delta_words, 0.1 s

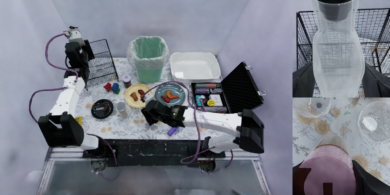R 9 717 293, -46 73 50, 76 4 65, 47. L -355 503 592, -31 13 94, 95 4 31, 49. Camera 848, -2 87 50, 100 2 0

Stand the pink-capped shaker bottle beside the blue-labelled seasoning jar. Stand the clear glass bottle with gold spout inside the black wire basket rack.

R close 45 L right 11 up 27 away 37 tipaway 4 ccw 2 close 42
